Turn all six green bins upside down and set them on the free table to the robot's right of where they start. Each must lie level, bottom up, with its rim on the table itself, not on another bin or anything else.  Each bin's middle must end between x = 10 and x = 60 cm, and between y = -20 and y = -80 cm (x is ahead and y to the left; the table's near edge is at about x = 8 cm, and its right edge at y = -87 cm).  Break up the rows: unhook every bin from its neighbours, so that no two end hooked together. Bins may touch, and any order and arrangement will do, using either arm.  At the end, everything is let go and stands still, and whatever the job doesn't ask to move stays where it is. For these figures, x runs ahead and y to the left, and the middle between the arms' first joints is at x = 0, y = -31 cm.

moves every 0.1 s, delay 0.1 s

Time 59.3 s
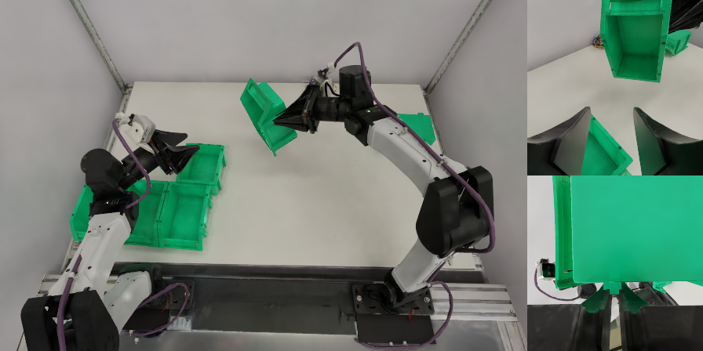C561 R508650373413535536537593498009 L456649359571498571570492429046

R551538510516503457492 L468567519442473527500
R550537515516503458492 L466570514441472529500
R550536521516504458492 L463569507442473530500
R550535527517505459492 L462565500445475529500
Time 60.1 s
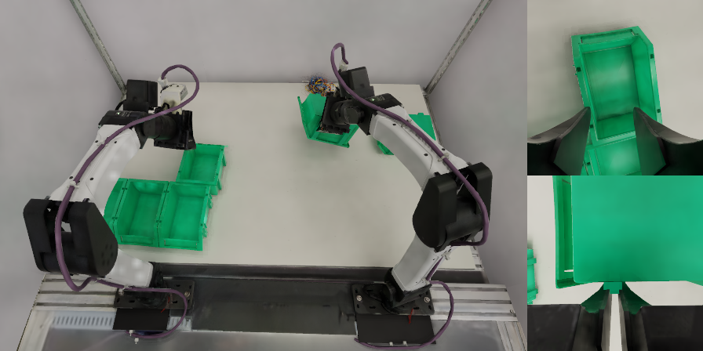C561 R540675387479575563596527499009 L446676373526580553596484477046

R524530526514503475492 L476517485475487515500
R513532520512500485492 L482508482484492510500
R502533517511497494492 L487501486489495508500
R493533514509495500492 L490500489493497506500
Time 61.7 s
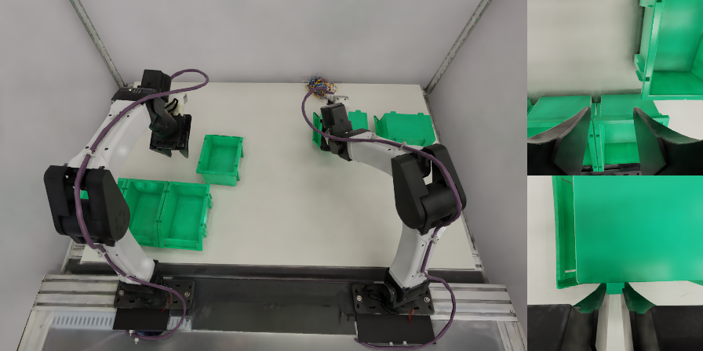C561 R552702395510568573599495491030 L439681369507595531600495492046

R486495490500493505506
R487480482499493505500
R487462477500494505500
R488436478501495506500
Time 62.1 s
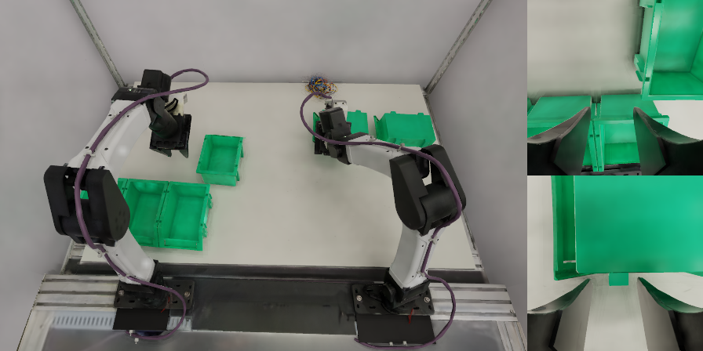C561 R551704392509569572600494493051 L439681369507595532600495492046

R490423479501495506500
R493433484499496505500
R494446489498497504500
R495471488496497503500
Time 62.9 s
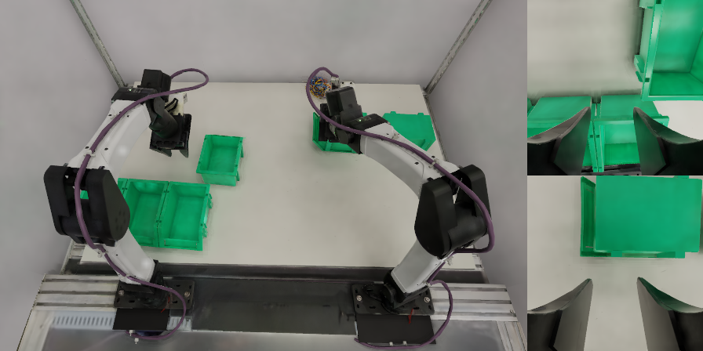C561 R550681388507567574600495495051 L439681370507595532600495492046

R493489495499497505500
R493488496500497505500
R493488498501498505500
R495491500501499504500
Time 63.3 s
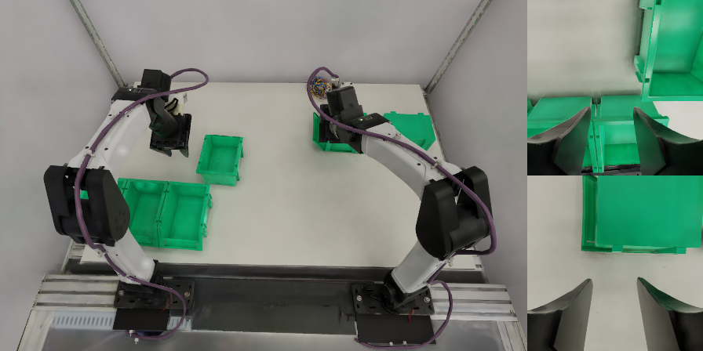C561 R550680386505569573600497497051 L439681370507594532600495492046

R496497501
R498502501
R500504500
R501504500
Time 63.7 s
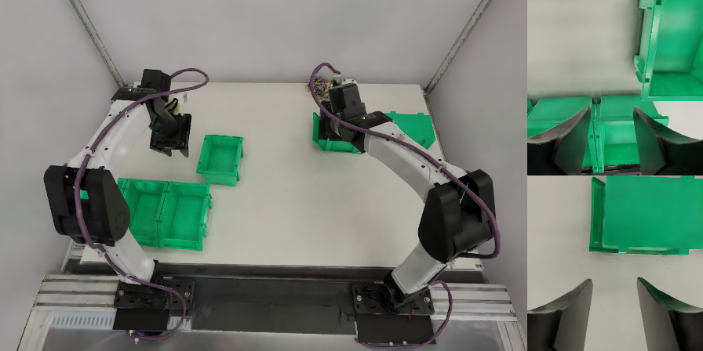C561 R548677386502568573600500498051 L439681370507594532600495492046

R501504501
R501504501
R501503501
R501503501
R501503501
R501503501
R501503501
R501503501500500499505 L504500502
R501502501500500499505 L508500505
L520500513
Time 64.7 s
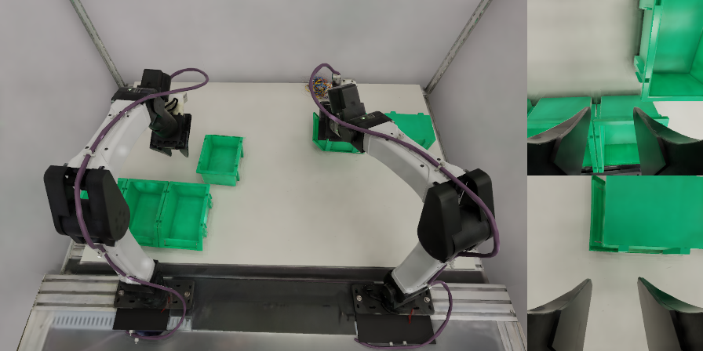C561 R548678386502568573600500498053 L439681370507594532600495492046

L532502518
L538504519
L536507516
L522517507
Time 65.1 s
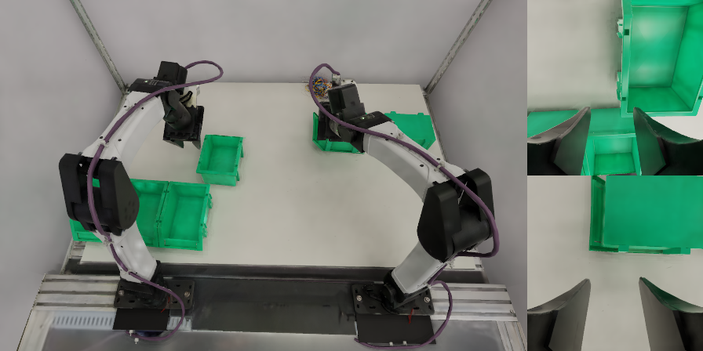C561 R548678386502569573600500498055 L449681377509594534599494490046

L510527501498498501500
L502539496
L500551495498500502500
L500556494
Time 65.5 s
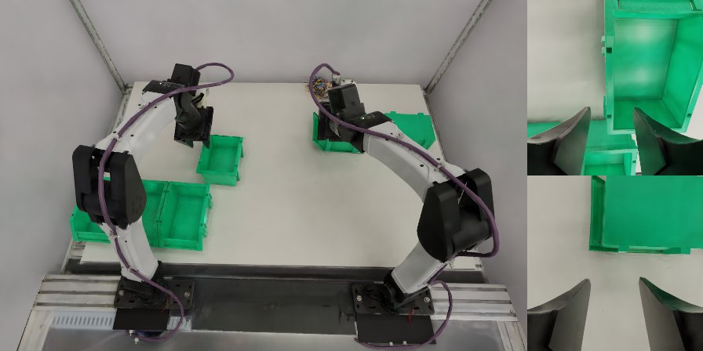C561 R548678386502569573600500498055 L453687379508594534599494492046

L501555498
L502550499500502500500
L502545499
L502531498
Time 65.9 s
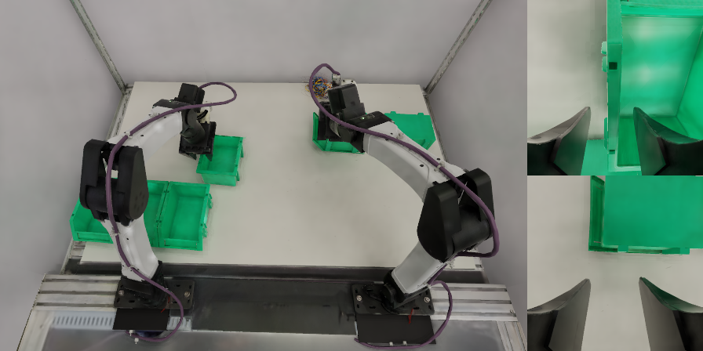C561 R548678386502568573600499497055 L452701379507594532600495492046

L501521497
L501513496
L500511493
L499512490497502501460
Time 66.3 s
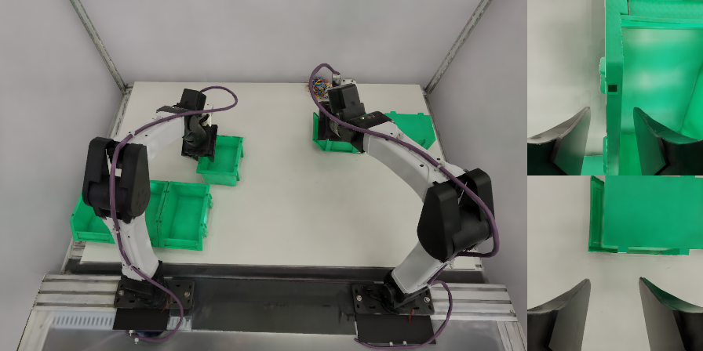C561 R548678386502568573600499497055 L453705381508593535599494492046

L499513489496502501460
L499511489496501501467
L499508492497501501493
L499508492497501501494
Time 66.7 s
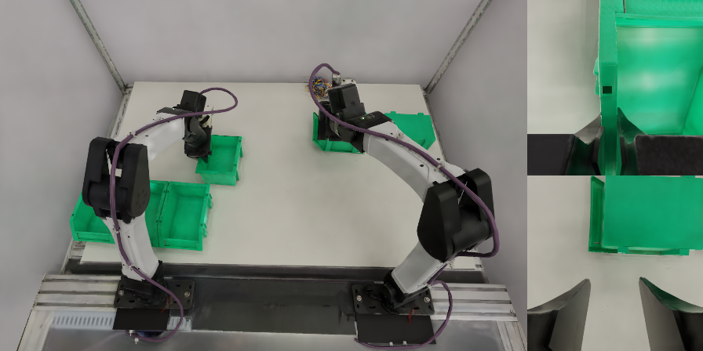C561 R548678386502568573600499497055 L453706380508593535599494491007

L499508492497501501494
L499504492497501501494
L499500492496501501494
R499500498499500501500 L499484492496501501494
R498499498499499502500 L499468492497501502494
R491493492497497508500 L499450493497501502494
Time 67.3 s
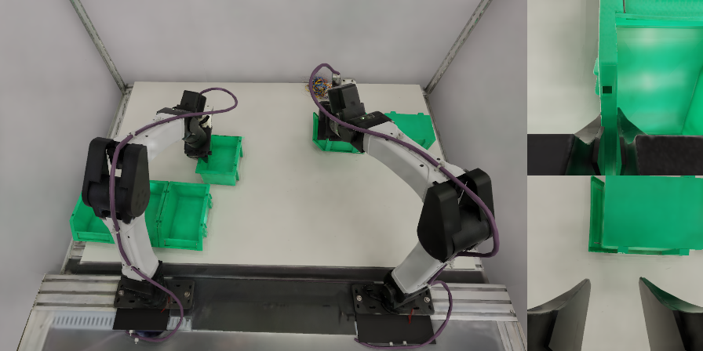C561 R548678386502568573600499497055 L453706380508594534599495491007

R485487487495495515500 L500435496
R474478478491491524500 L502426502
R468467471488489532500 L501426501503501499494
R464456466487488538500 L501427496505502498494
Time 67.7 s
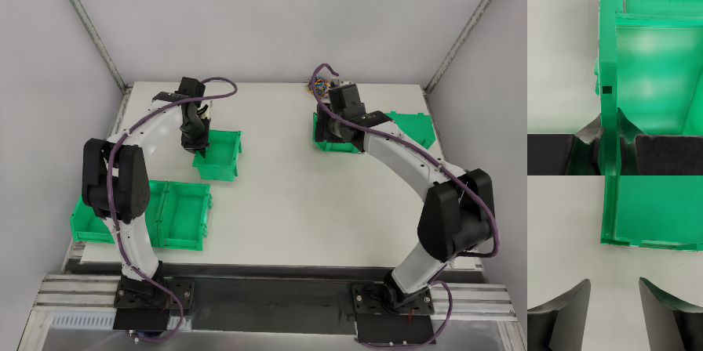C561 R544678384492572569600509502055 L453694379507595530600495492007

R461450462487487541500 L502428494507503497494
R458452458485486543500 L505425491514506494494
R457454456483485543500 L509419491522509490494
R456454456482484544500 L515414490530513485494
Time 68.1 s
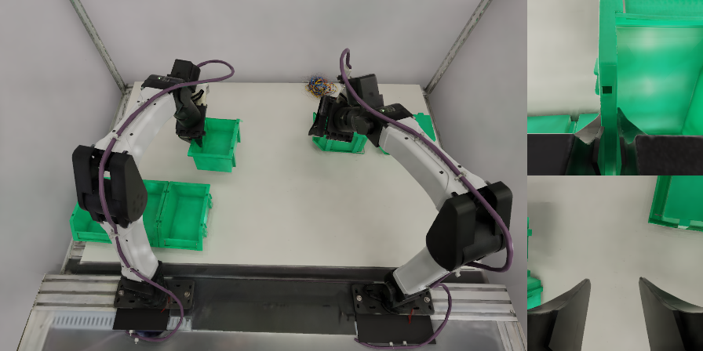C561 R536668377461570560590542509055 L453680379509594534599494490007

R456451456483484544500 L518414490536516482494
R456447455484483544500 L521422492538518481494
R458445454484483545500 L523428498540518480494
R459446455485483545500 L525441502541519479494
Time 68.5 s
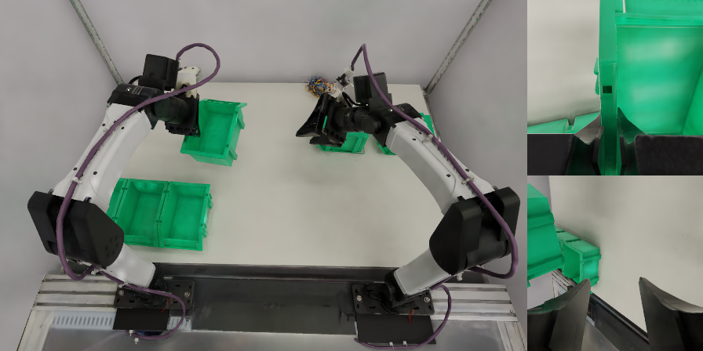C561 R524660368431558544568573509055 L457660373527578556596486474007

R461446456485483545500 L523450503543519479494
R462443457486482545500 L522457504545518479494
R462439457487482545500 L522456505547518478494
R464438458489481542500 L523452505550519478494
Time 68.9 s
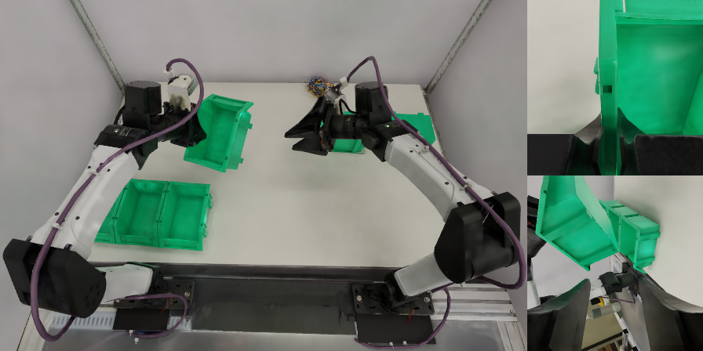C561 R514652359410533529535594500055 L462658369548554570587479456007

R469439460492482539500 L523447504552519477494
R480446468495485531500 L523444501552519477494
R489457475498488523500 L522440498552518477494
R496472483498491514500 L518438496548516479494
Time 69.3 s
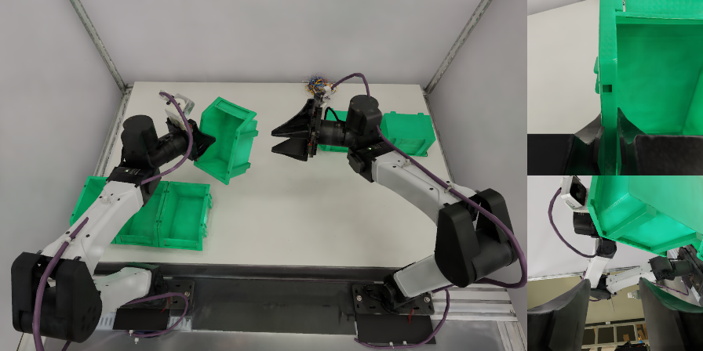C561 R504640351402503517501600493055 L467659369565520573576482438007

R499484487499493507500 L514443494543514482494
R500492489498494503500 L508450494534510486494
R500497489498495501500 L504453493526507490494
R500499490498495501500 L501454494520504493494
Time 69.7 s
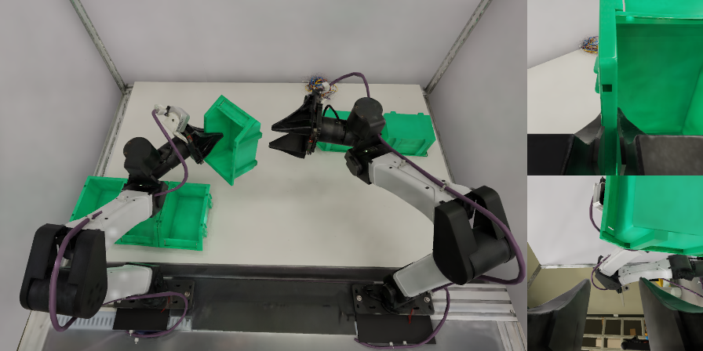C561 R503634350401494515493600494055 L472655369574490567566490425007

R500500491498495500500 L498462495515502495494
R500501492498496500500 L497473497510500497494
R500501494 L496479499507500497494
R500501497 L496483499505499498494
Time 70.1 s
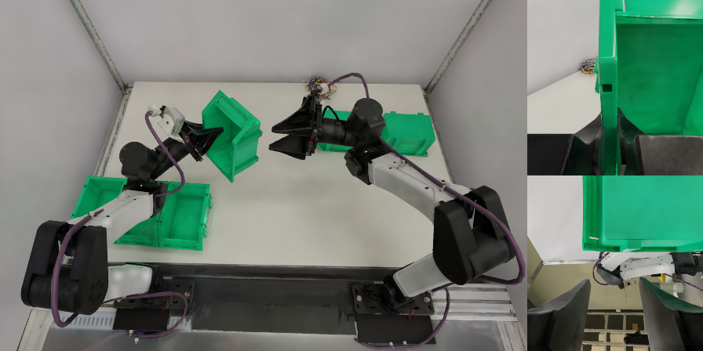C561 R503634348401493512492599492055 L473648367576480563563497423007

L498486500504499498494
L499490500
L500492500
L500494501
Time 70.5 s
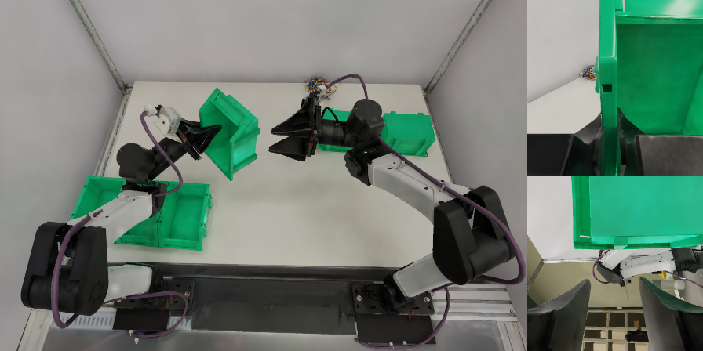C561 R503634347401494510493599491055 L472646367575477562563498423007

L500496501
L500497502
L500498502
L500498502
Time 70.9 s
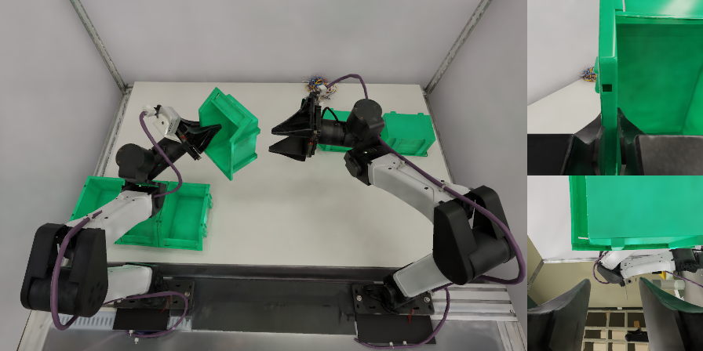C561 R503634347401494510493599491055 L472645367575477562563498423007

L500498502
L500499502
hold
hold
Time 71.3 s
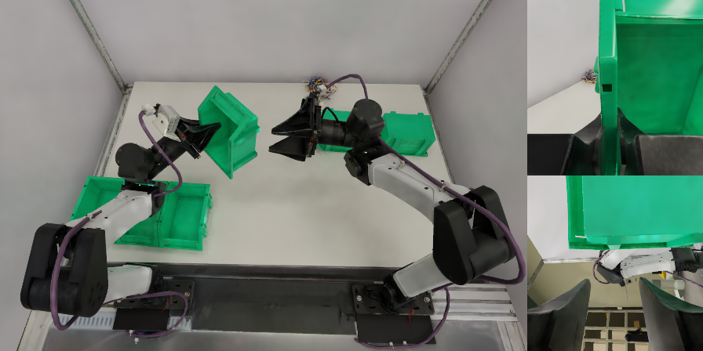C561 R503634347401494510493599491055 L472644367574476562564499423007

L500502500
L500502500
hold
hold
hold
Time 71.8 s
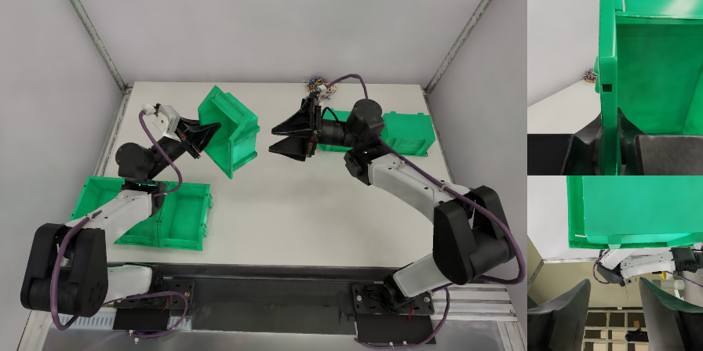C561 R503634347401494510493599491055 L472644367574476563564498423007

hold
R494500502
R488501504501501500500
R478501507
R469501511501502501500
R470502514500503501500
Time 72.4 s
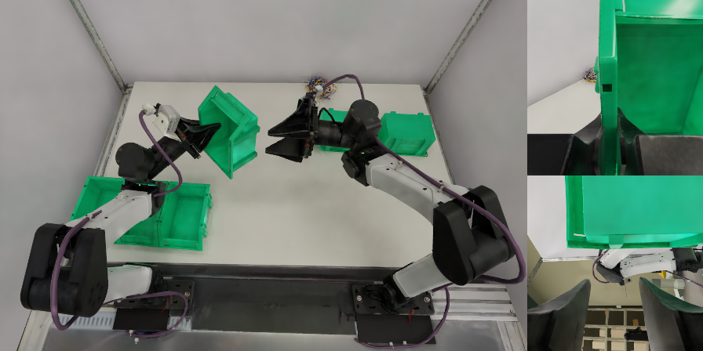C561 R500634346401493509492599492055 L472644367574477563564498423007

R476504515499504500500
R483502514500504500500
R486499513501504500500
R486500511
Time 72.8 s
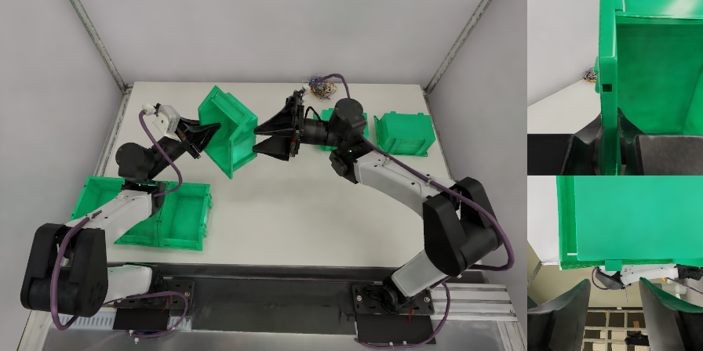C561 R494634347401493510492599492055 L472644367574477563564498423007

R485503510
R486505510
R488505510
R491505510
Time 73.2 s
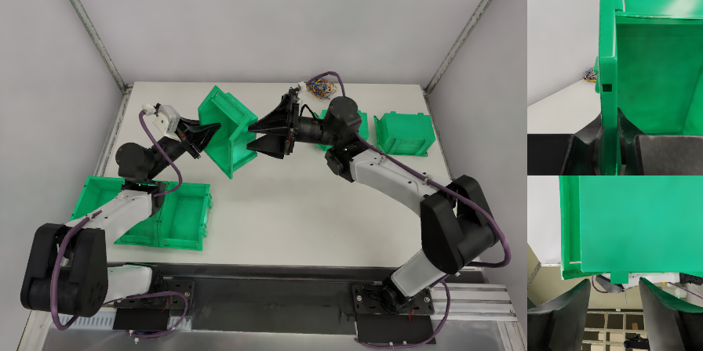C561 R491633348401492510492599493055 L472644367574477563564498423007

R493504509
R494504509
R494504508
R494504508500501500460
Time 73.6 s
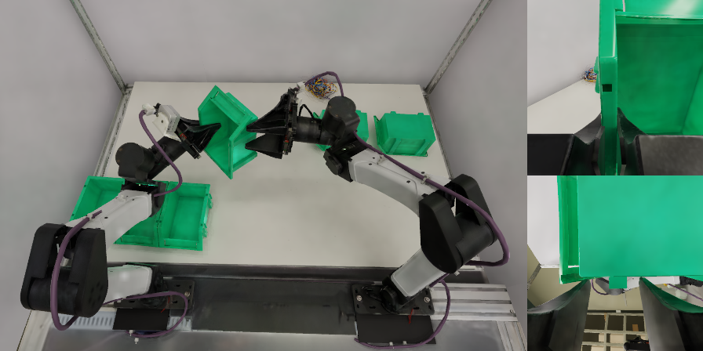C561 R490633348401493511492599493055 L472644367574476563564498423007

R495504507499501500460
R498503504500501500460
R500499503500501501482 L501501499
R500499502500501500489 L502500498
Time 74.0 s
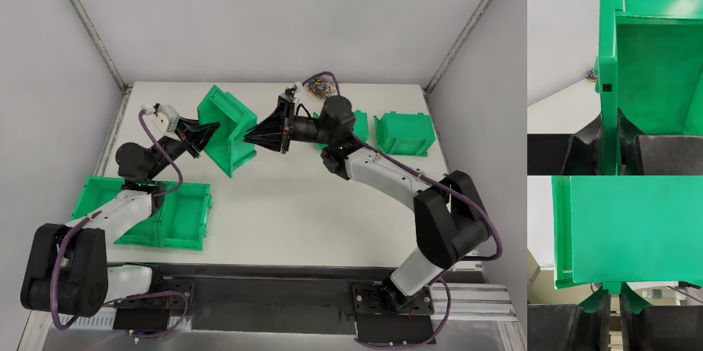C561 R489634350401493511492599492010 L471644368573477564565498424007

R500500502500501500492 L502499498
R500500502500501500492 L502499498
R500500502500501500492
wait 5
L500500499500501500540
L500500499500501500540
R503500503 L495501495500501500533
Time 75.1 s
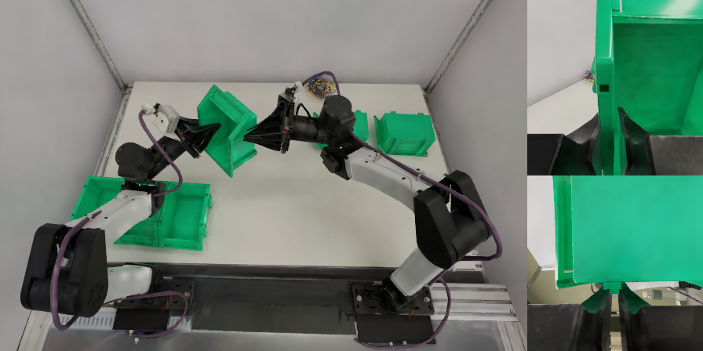C561 R489634350401493512492599492009 L471644367574476563564499423028

R506498501 L490505495
R514497505502497501492 L476512484
R521498511502497501492 L462521475496498500500
R522500513503497498492 L459530471493497501500
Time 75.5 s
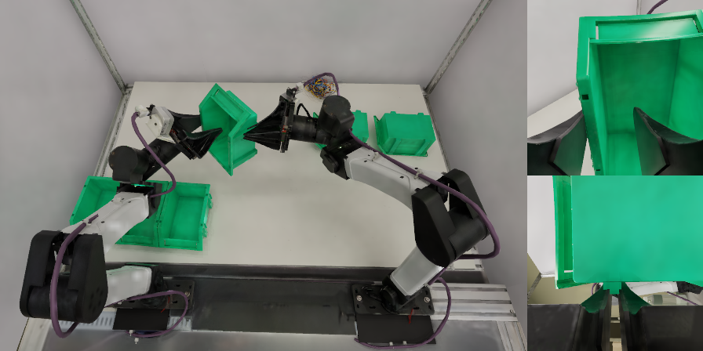C561 R489636353401495516493599490009 L468641364576473560563503422046

R518501510505497496492 L466530470491499501500
R510507507509498487492 L482530475485498503500
R505518508511500478492 L492534480478496505500
R504531516512504468492 L498544480466490509500
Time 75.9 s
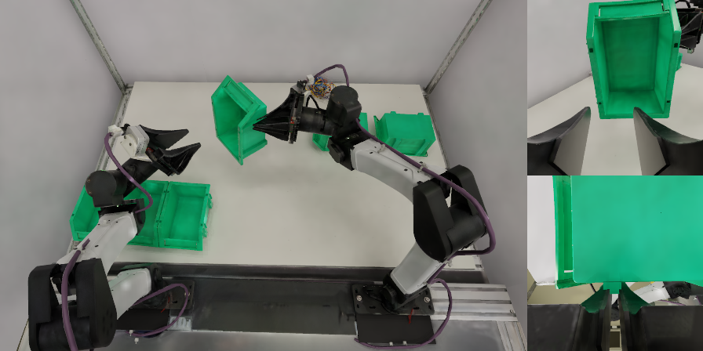C561 R494638361402500520499600494009 L458643354574475562565505424046

R505542522512507461492 L497559483456485512500
R506552526512510457492 L495571486446480515500
R507561526511511454492 L492577483440476519500
R507565523510512452492 L490584476435473524500
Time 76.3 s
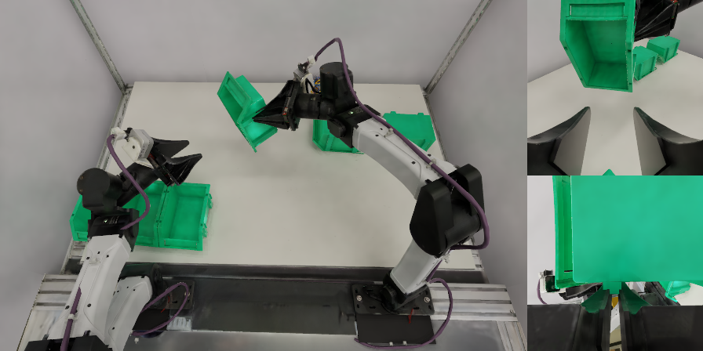C561 R494644371410528534532594508009 L460644348572491569569496427046

R506561522510512452492 L487589467432472528500
R508553524512512453492 L484591458431471532500
R511548528514513454492 L479591453431471535500
R513545530515514455492 L474589451433472536500
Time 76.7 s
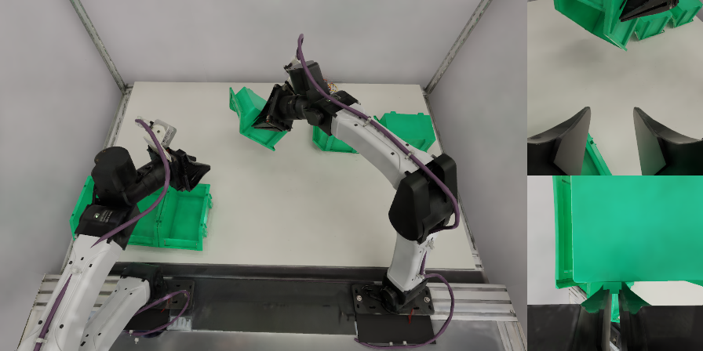C561 R493661380437560549572569510009 L464654344561530574579477444046

R513542532515514455492 L469586453436471535500
R513539532515515457492 L467573456446473532500
R514536532515515458492 L470556458455477528500
R515534526512513464492 L476534466469483521500
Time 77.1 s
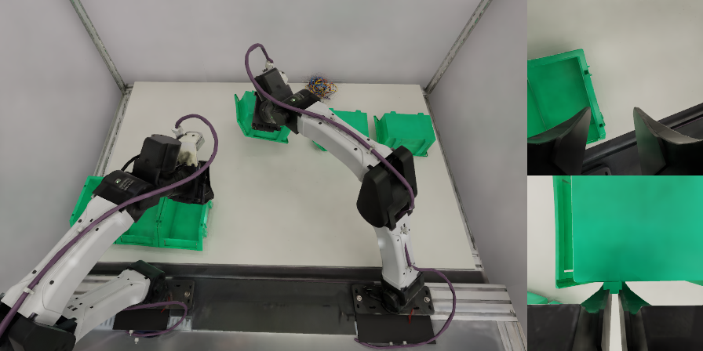C561 R493676389473572564595530507009 L462675334533580550594477475046

R516531521510511471492 L480523474478487516500
R515534512507508481492 L483515481485492512500
R513536506505506489492 L486511486490495509500
R508537503504503495492 L487508489492497508500
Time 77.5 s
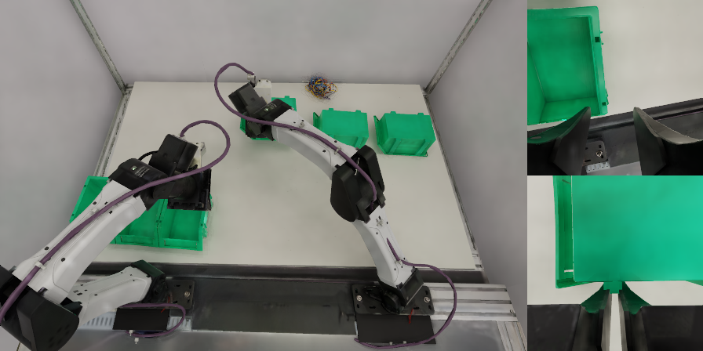C561 R496689395500570571600501499009 L459680328520591537598483489046

R501538503504502499492 L488508490493498508500
R496528504504501502492 L489508491494499508500
R493518505504500504492 L489507492494499507500
R493510504504500504492 L491507492495499506500
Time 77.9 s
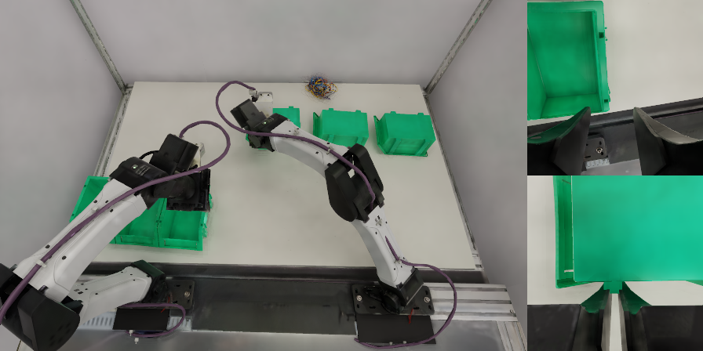C561 R499700395505570571600495497009 L459680328518592536598484490046

R494507503503500504492 L493504494497500504500
R495506501502500503492 L496502496498500503500
R496506500 L498501498
R497506499
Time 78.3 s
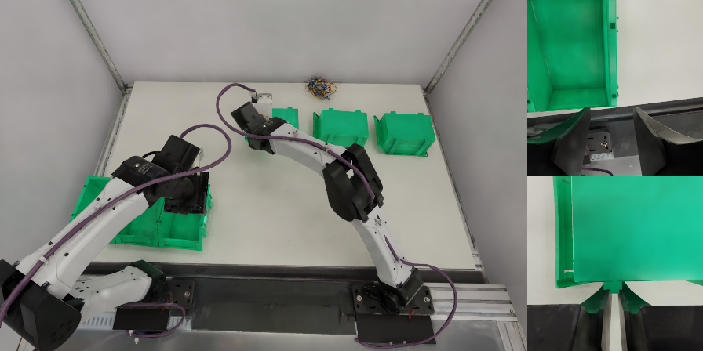C561 R498702396504568573600498497009 L456682326513594532599489492046

R498506498
R498506498500500501540
R498505497500500501540 L502500501
R498501493500500501537 L501500501
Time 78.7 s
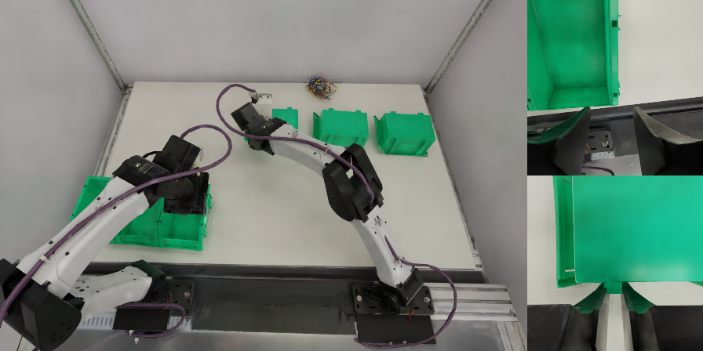C561 R497702397503568574600498497030 L456682326512594531599490492046

R499497489499500501507
R499480481
R498460477
R499435477501501503500
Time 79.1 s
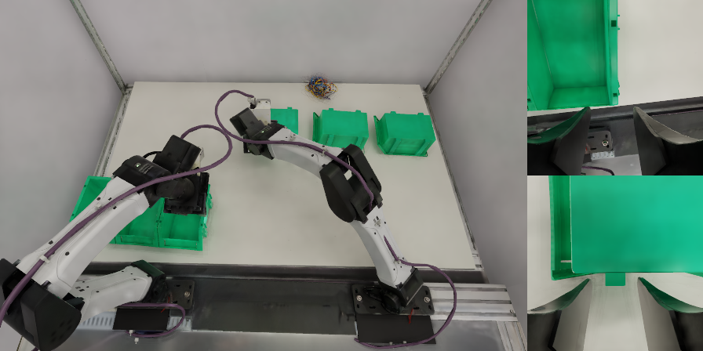C561 R497705393504569572600496498051 L456682326512594531599490492046

R500415479502501503500
R503418487501502503500
R505430492501502502500
R510457491
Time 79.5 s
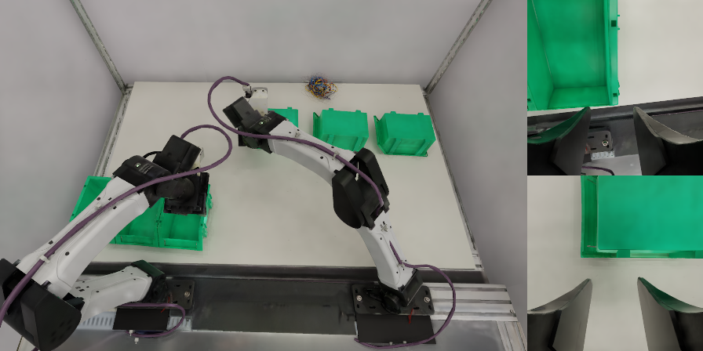C561 R494686390501566575600499499051 L456682326512594531599490492046

R512478489497502499500
R510487490496502499500
R507485492
R506483494
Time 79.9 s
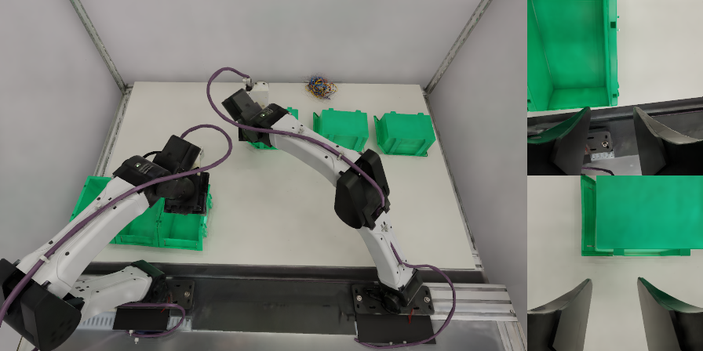C561 R495682389503567574600497499051 L456682326512594532599490492046

R504485496
R504486496
R502486498
R501488499
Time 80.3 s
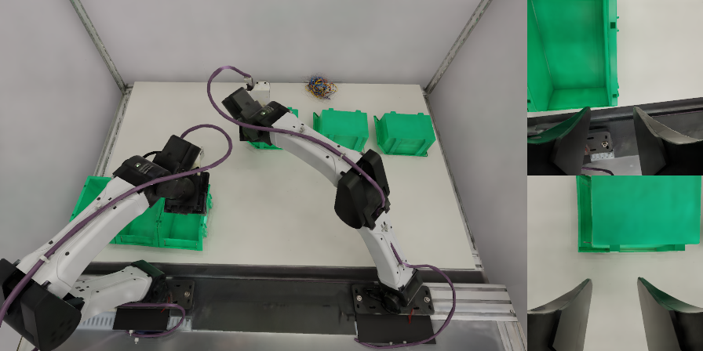C561 R496681388504569573600497497051 L456682326512594532599490492046

R500491500
R499496501
hold
R498504500
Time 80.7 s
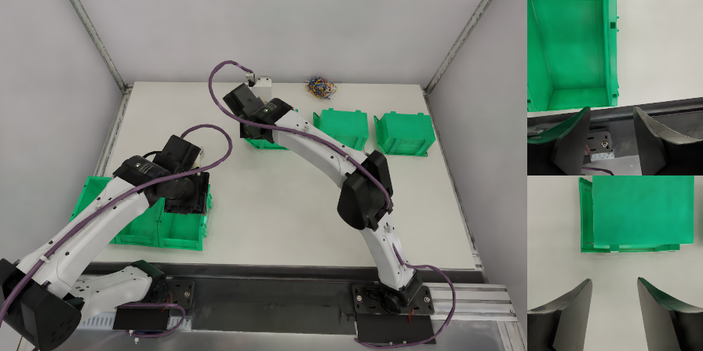C561 R496677388503568574600499497051 L456682326512594532599490492046

R499505500
R499505500
R499505500
R499505500
R499505500
R499505500
R499505499
R499505500500499500508 L500503497
R499505500500499500508 L501507495498500501500
R499504500500499500506 L500520495493500504500
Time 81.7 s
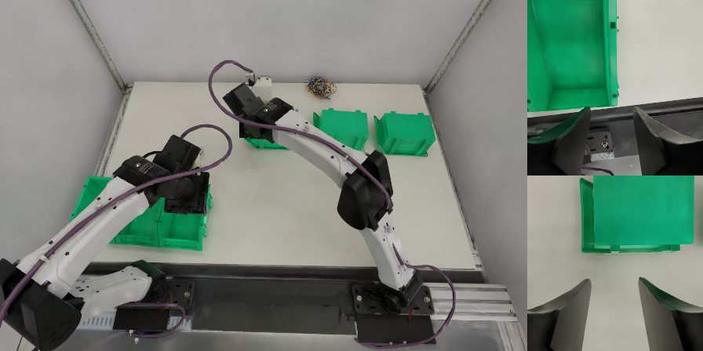C561 R496678387503568573600499497056 L456682326512594532599490492046

L500534494488500507500
R499498501 L499547494484500509500
L498554492482500510500
L497553492483500510500
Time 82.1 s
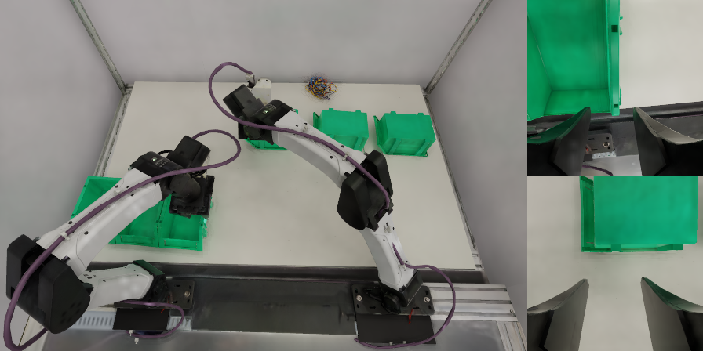C561 R496679387503568573600499497059 L457691326507598521600495492046

R500497500 L498551493484500510500
R500496500 L498543494486500508500
R500496500 L498536493489500507500
R501496500 L497522493493500505500
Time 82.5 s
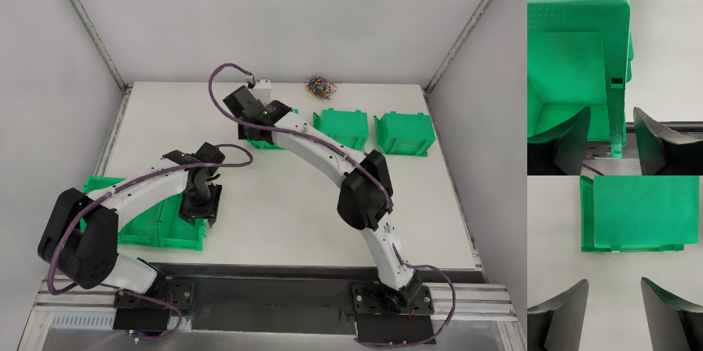C561 R496679388502568573600499498059 L457705326497600505600503492046

R501496500 L497512492496500503500
R501496500 L496506490497500502500
R500497499 L495504489497500502500
R500498499 L495504488497500503460
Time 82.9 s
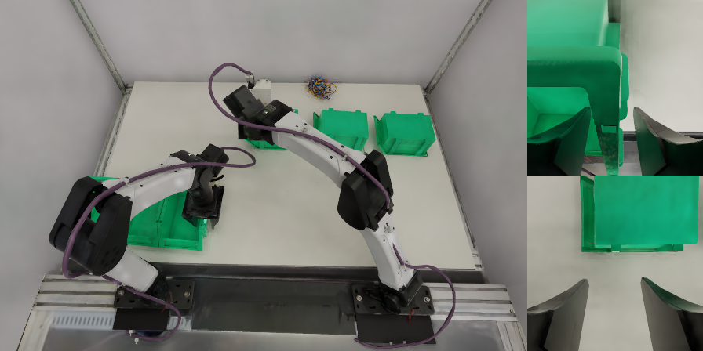C561 R496679388502568574600499498059 L457708327496600503600504492046

L494504488496500503460
L495503489497500502467
L496502492497499502495
L496502492497499501495
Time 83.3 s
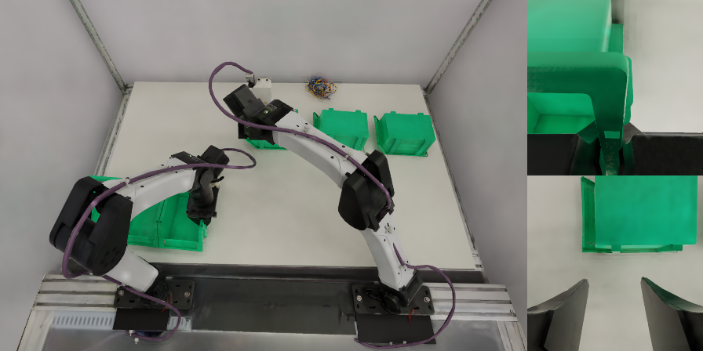C561 R496678388502567574600499498059 L457709326495600503599505491006

L496502492497499501495
R500500499499500501500 L497498493
R500499498499500502500 L497494494
R499493491497498509500 L497478494
R498487485495496516500 L497462494
